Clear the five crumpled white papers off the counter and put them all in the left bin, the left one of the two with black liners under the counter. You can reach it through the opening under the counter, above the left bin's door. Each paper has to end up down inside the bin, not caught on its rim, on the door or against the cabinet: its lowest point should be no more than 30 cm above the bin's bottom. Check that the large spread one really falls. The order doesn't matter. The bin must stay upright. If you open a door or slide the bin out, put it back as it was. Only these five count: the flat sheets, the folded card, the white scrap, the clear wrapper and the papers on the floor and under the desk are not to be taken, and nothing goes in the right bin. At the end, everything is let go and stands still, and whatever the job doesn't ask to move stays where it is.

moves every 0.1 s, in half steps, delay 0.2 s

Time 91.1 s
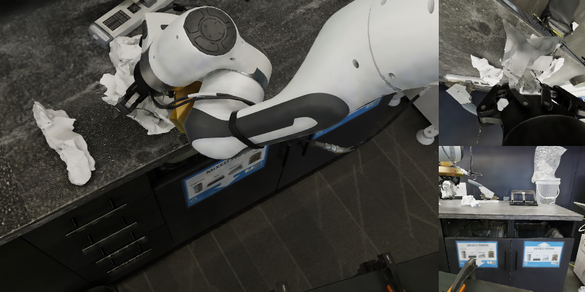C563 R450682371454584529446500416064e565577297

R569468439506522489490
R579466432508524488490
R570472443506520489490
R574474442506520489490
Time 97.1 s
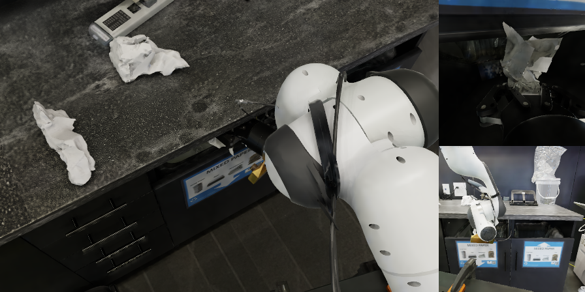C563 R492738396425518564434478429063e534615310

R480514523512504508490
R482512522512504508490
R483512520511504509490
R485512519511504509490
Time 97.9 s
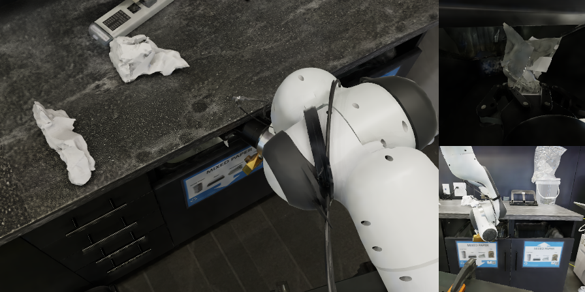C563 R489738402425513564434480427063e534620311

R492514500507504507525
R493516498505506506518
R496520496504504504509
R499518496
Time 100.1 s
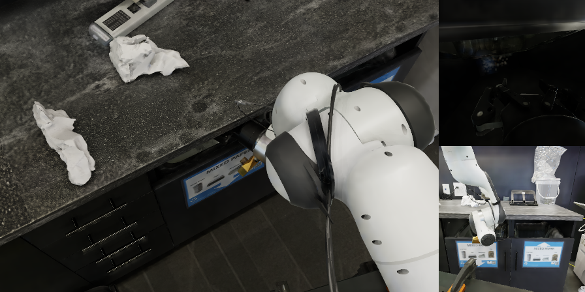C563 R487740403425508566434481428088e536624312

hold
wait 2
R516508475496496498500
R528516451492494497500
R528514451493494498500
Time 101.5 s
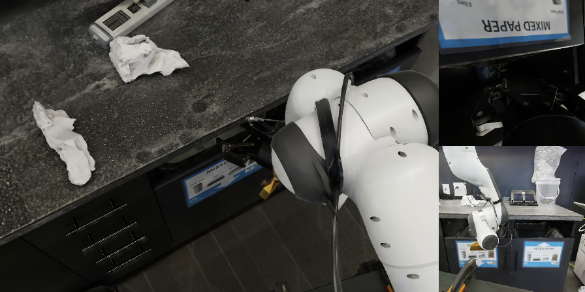C563 R498744385422520560437478425088e537617311

R520452429490488498500
R519436425489488497500
R522422422489488494500
R520400420489486491500e487384431
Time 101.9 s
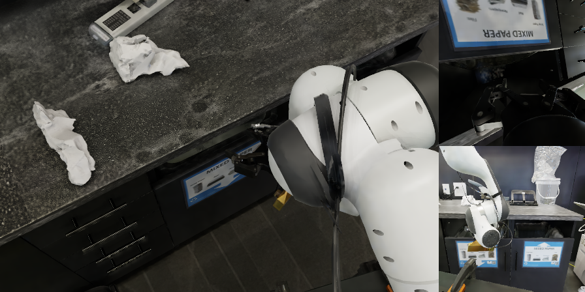C563 R503740375421526555440478423088e535608307

R519382422490486485500e494366412
R499366442491482481500
R478352458491480478500
R453352496494478478500
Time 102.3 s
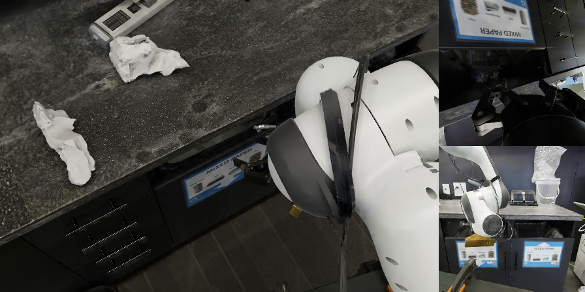C563 R507729364419534548444480420088e533594299

R438356526497476479500
R431386548500478482500
R431418564498480483500
R432446574498482483500
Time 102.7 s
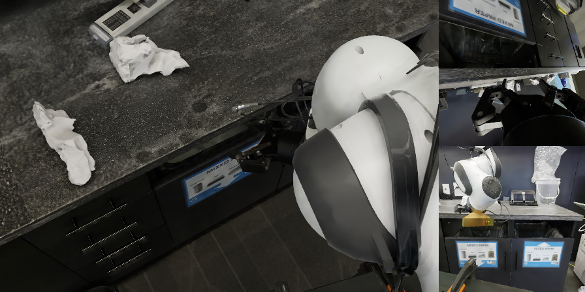C563 R501710362419546537452485414088e536576285

R448472562498486489500
R445482568498486489500
R443490572498486486500
R436492584498484483500
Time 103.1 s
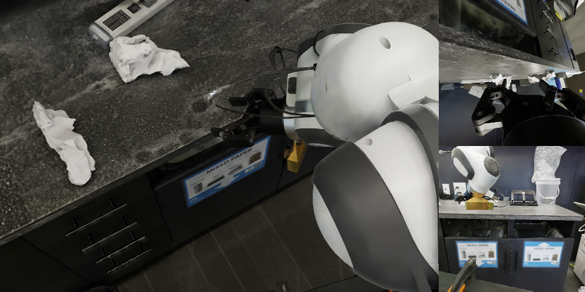C563 R492700369420551531458489410088e538571279

R443500575498488486500
R439504576498488486500
R436508578497486484500
R431508585497484481500
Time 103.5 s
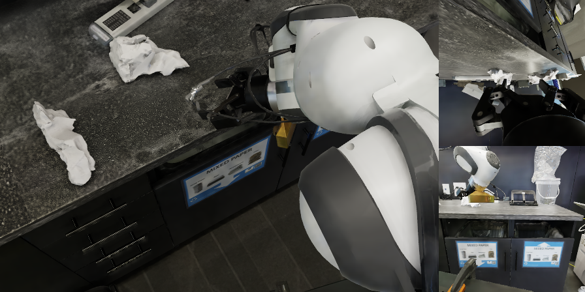C563 R485695377421555526464492407088e535573280

R440510574497488484500
R437512577497488484500
R435516577497488484500
R429514585498486483500
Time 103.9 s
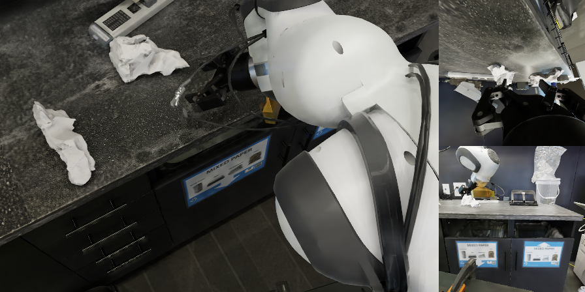C563 R477693386423560521469494405088e531578282

R442516573498488486500e468568542
R439518576498488483500e469574546
R439520579498488483500
R433518584497488484500
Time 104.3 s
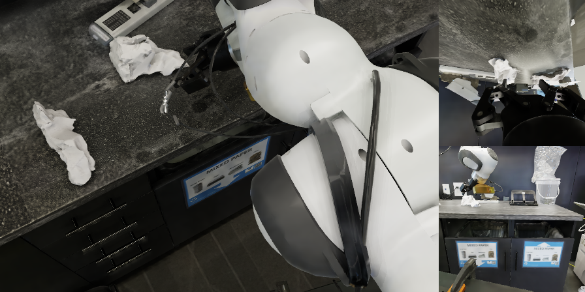C563 R469691394425564517475497403088e526584285

R440520574496490487500
R444526566496490487500
R450528555496490490500
R455528548495490491500
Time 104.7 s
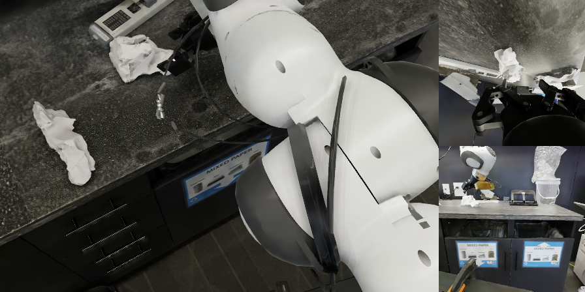C563 R462689403429569515479500402088e523590289

R461526540493492493500
R467528532492492494500
R473528527492492494500
R476528521492492494500
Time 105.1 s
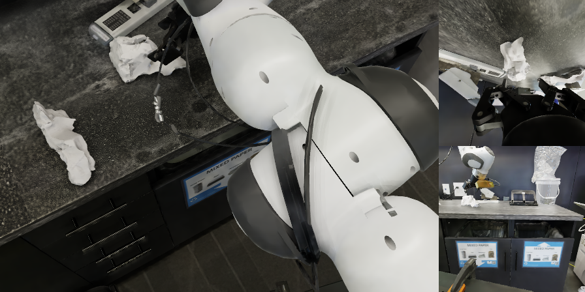C563 R456689410432571515481502402088e521597292

R479528519490492495500
R479526516490492495500
R479528516490492495500
R485528510490492495500
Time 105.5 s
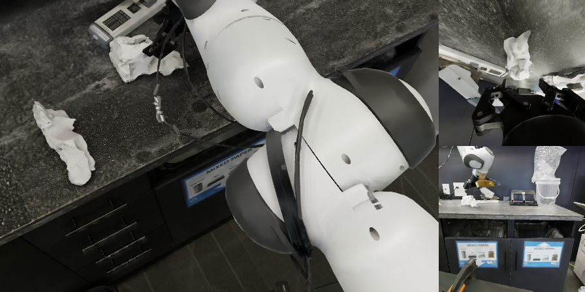C563 R453688413433572514483503402088e521601295

R490530506490494495500
R494532502490494495500
R494532500492496497500
R496530498492496497500
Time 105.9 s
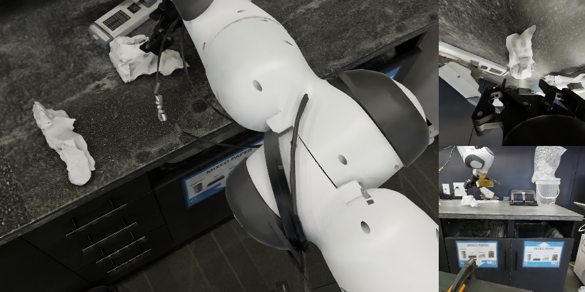C563 R452688415433573513484503401088e521603296

R497530497490496498500
R496524498492496497500
R494512502
R493500504
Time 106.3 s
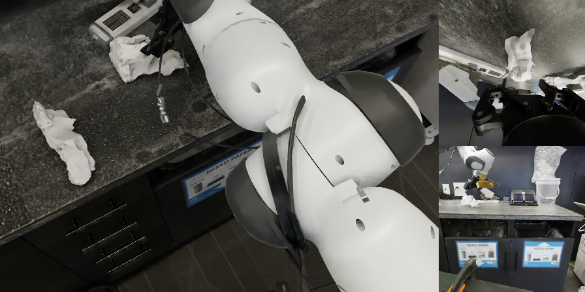C563 R452691414434574511485501401088e521605297

R491494502
R494492500
R499494499
R501498499
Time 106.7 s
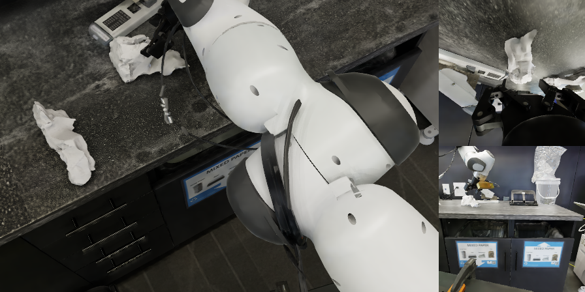C563 R451692415434575509486499401088e521608299

R503500497
R503500497
R503500497
R487526498500498500500
R472552498
R460572501501496501500
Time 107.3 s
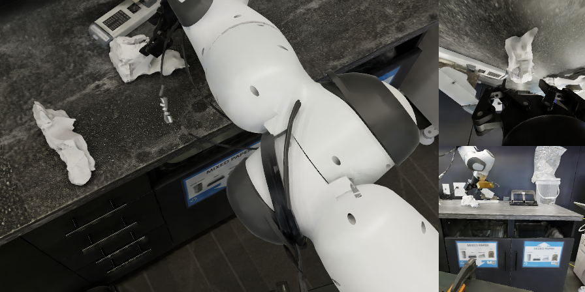C563 R451692415434575509486500401088e521609299

R450582504
R446582511
R454562520504500504500
R462544523505502506500
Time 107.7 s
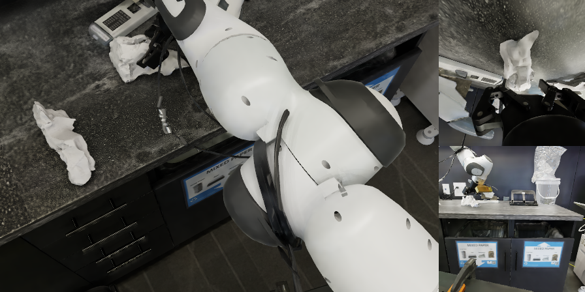C563 R447702412435576506489498401088e520614300

R473524524504504507460
R478512520504504507460
R482508516502504506460
R483510507502504506460
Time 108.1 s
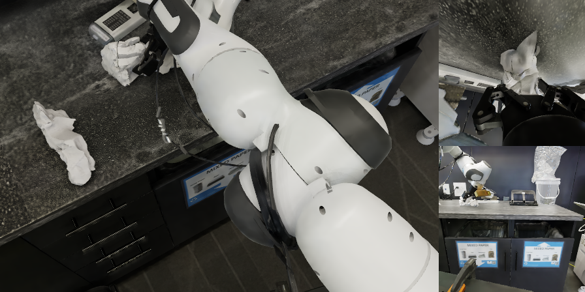C563 R444707414435576505491499400081e520621302

R483514505501504504460
R486520502501502504460
R490524501501504504460
R490524501501502504460
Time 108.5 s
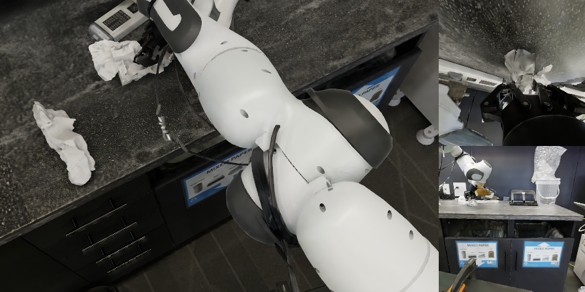C563 R443706415435575506490499400044e521622303

R490524501501504504460
R490524501501502504460
R490524501
R491524502
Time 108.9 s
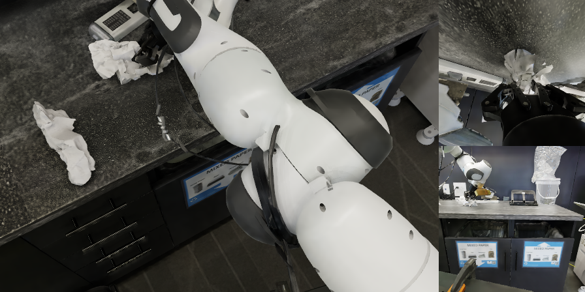C563 R443706415434575506490499400040e521622303

R493524501
R493526501
R494502500500504503462
R496478498500502503465
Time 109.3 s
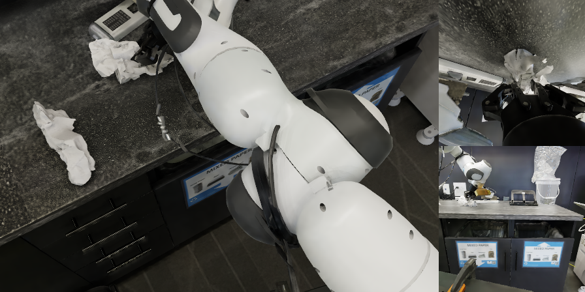C563 R443705415434575506490499400037e521622303

R506440498500502503469
R516400497501502501469
R536364492501502501470
R552344483e520362466
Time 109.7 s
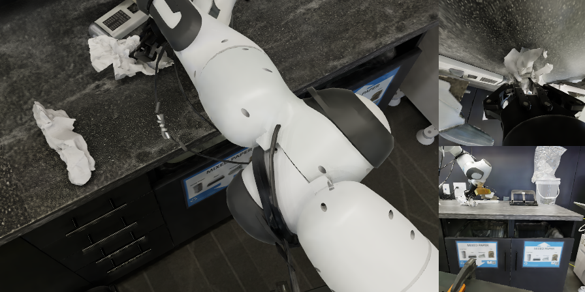C563 R442702416434575507490500401030e521620302

R545384476e519382470
R529430469494502502490
R509474465494500505490
R499500469496500504490
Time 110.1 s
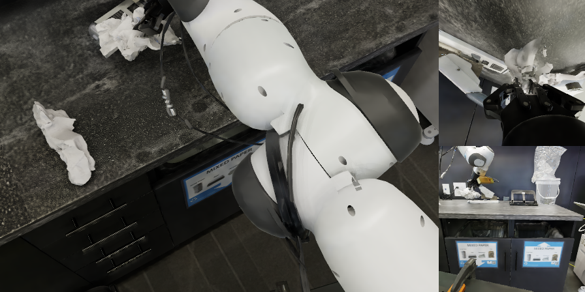C563 R448683419435575509489503401030e523609301

R496508474
R497502479
R498494486
R502490493
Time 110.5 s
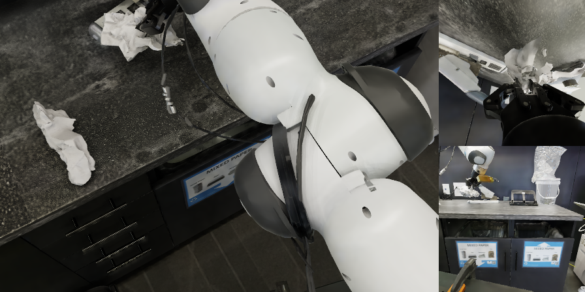C563 R449682416434575507489499401030e524605299

R503492500
R503498503
R503502503
R501506504
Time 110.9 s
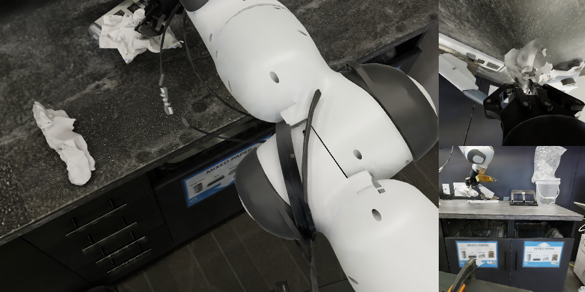C563 R449681414433574507489499401029e524603298

R498504504
R498502504
R498500504
R498500504
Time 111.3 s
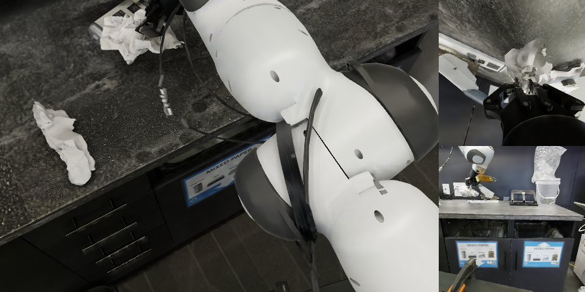C563 R449681414433574507489500401029e524602298

R498500504
R498500504
R498502504
R498500504
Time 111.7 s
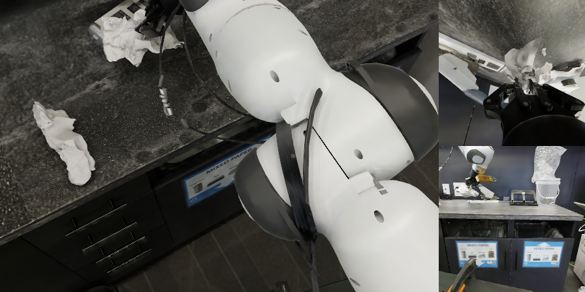C563 R449681414433574507489500401029e524602298

R498500504
R498500504
R498500504
R498502504
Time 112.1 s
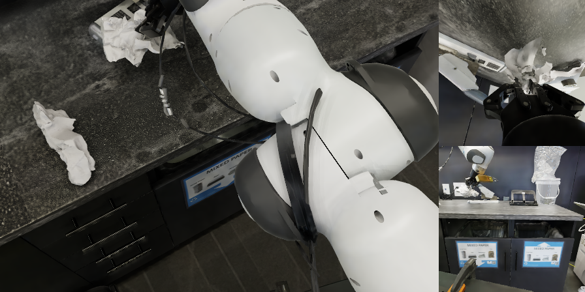C563 R449681414433574507489500401029e524602298

R500502503
R500504503
R500504503
R500504503
R500502503
hold
R501500504
hold
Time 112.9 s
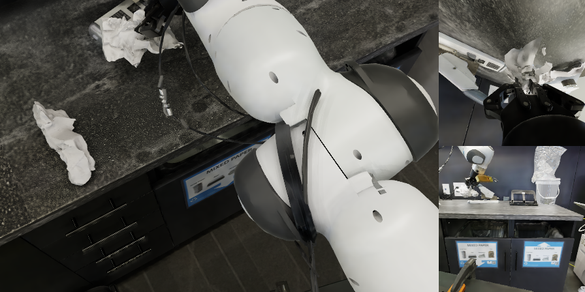C563 R449681414433574507489500401029e524603298

hold
hold
hold
hold
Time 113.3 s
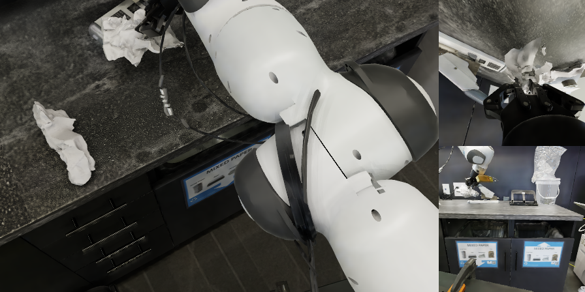C563 R449681415434574508489501401029e524603298

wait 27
R521498476497502497490
R539496454495506494490
R543496449495506494490
R552490429495508494490
R562486416496508493490
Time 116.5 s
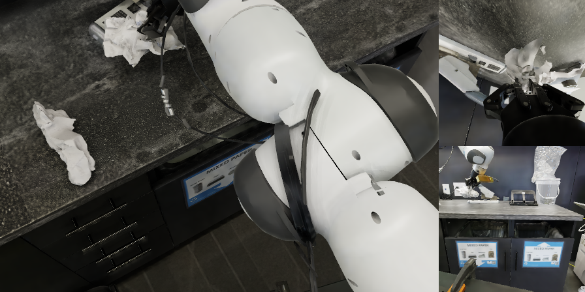C563 R451682414435575508488500401029e523601297

R572486404496510493490
R562490416499506493490
R565492407499504493490
R569496403499504493490
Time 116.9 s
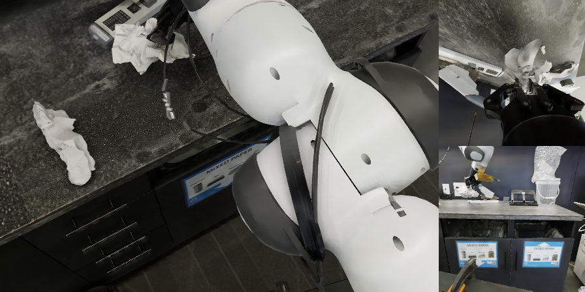C563 R457681407437577508483496402028e523593291

R578498395500506492490e549396432
R563496409502502493490e547412442
R561494403500502494490
R561492397500502497490
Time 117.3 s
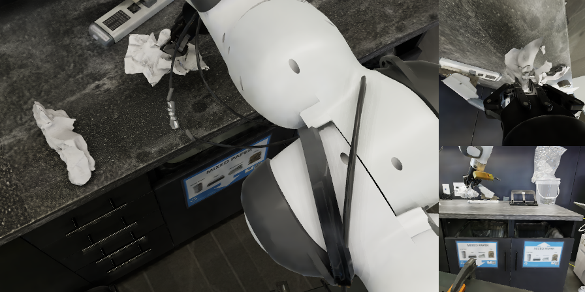C563 R465681399440579509478495403028e525584285

R566496390502502496490
R554496404
R558496400502500496490
R563496399502500496490
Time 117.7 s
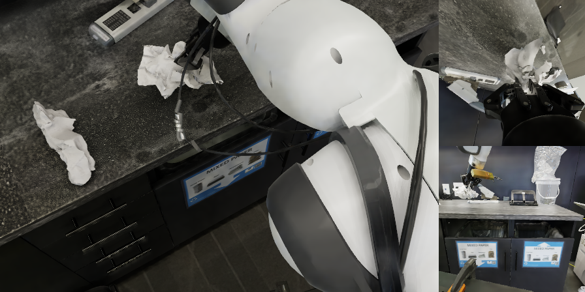C563 R473680390441580510474493404028e530576279

R570500392502502496490
R556498407
R558498403503498500490
R561500400503498500490
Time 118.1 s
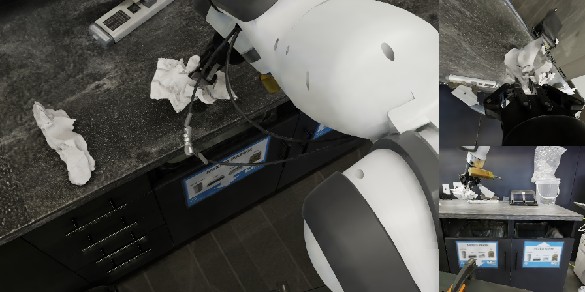C563 R481681381442581511470492405028e536569273

R568502393503500500490
R554500407
R552500402503498503490
R555504403503498503490
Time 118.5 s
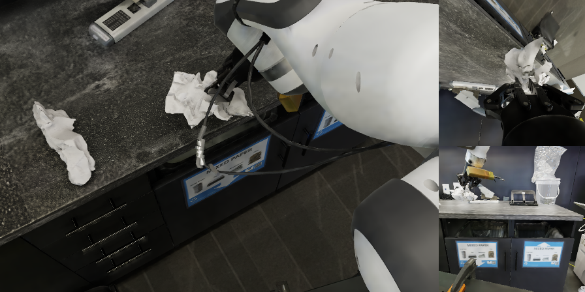C563 R489682373442581512467491406028e543563269

R563510396503500503490
R548506412
R548510412504500504490
R549514411504502504490
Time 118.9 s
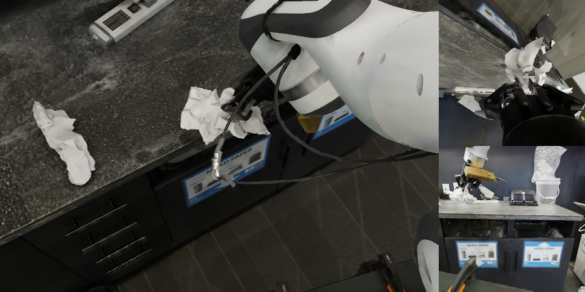C563 R498684364442580512464488407028e551559265

R558522406504502504490
R546516419504500504490
R544524423504500504490
R547534429504502504490
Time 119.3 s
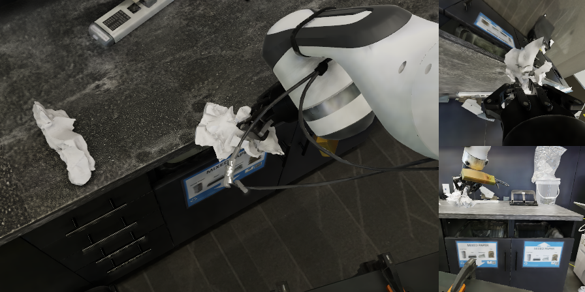C563 R505687355441579514460486409028e557557263

R555548427503504503490
R546540438
R541550447504500499490
R538560455504502499490
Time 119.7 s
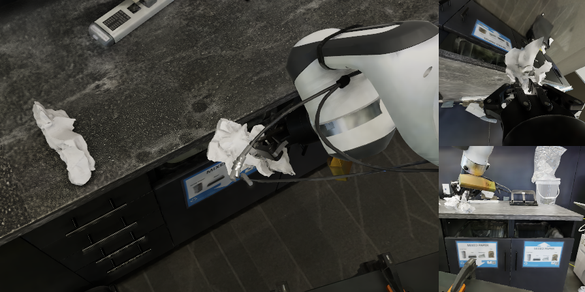C563 R512693348439578515457484411028e560556262

R539578457503504497490
R533570462
R529580472502500496490
R527586482502500496490e442534552
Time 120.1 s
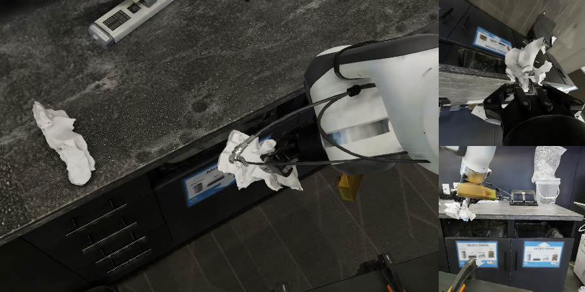C563 R517700344439577519452483414028e558557264

R526598487503502495490e433544563
R520580490503500495490
R514584501504500496490
R506588510506500498490
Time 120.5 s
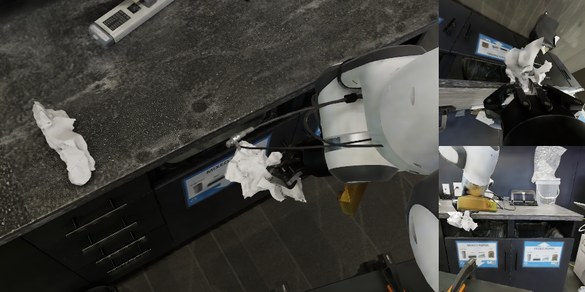C563 R521711343440577522447483417028e549562270

R505596517506502498490
R507582507504500496490
R502584514506500498490
R496584525510502499490
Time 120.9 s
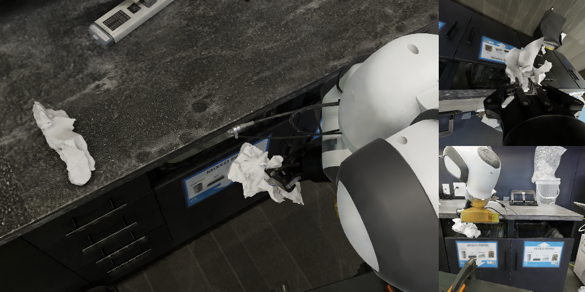C563 R523721347440576527444484419028e541569278

R494576527511502501490
R491578535515504505490
R486578542516504509490
R487566533515502508490
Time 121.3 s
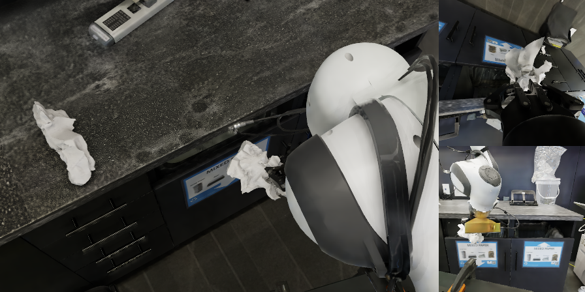C563 R522731353440573533440487421028e533579286

R485558540518504511490
R479548548520504514490e475576541
R473534557524504518490e477574537
R471526558526502520490
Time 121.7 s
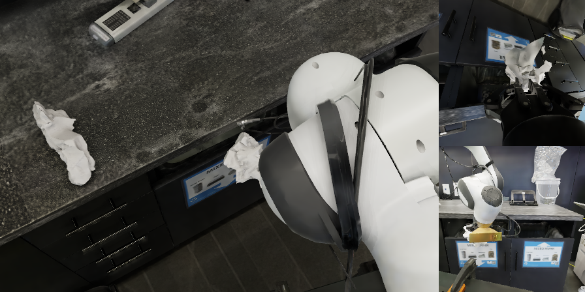C563 R520738362437565542437489423028e529589293

R473518557526502520490
R473508557527502521490
R470502559527500521490e497566532
R467500559527500524490e498568531
